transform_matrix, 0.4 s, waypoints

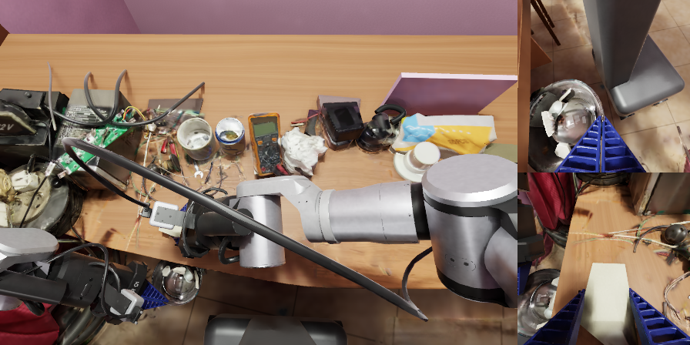R 234 202 34, 8 70 -71, 99 -11 0, 56. L 75 234 -27, -24 -67 -70, -92 38 -5, 4. Camera 133 4 703, 32 4 -95, 3 -100 -3
right matrix: 0.077 0.994 0.076 0.234 0.710 -0.108 0.696 0.202 0.700 0.000 -0.714 0.034; gripper: 0.056
left matrix: -0.302 -0.923 -0.239 0.075 -0.634 0.381 -0.673 0.234 0.712 -0.052 -0.700 -0.027; gripper: 0.004

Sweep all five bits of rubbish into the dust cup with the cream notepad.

right matrix: 0.083 0.994 0.070 0.212 0.711 -0.108 0.695 0.208 0.699 -0.008 -0.715 0.033; gripper: 0.045
left matrix: -0.299 -0.925 -0.233 0.077 -0.637 0.376 -0.673 0.249 0.710 -0.053 -0.702 -0.027; gripper: 0.000
